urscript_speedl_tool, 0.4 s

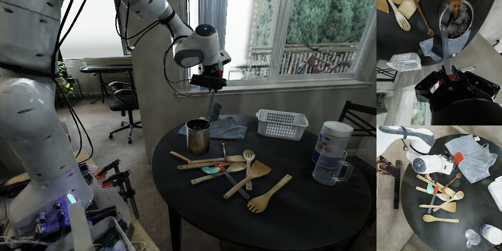R 122 271 931, 18 80 58, -91 -9 41, 26. Camera 621, -1 45 89, 100 2 0

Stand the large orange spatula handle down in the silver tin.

speedl(in_tool([-0.041, 0.095, 0.033, 0.00, -0.29, -0.16]), a=5)
rq_move(255)
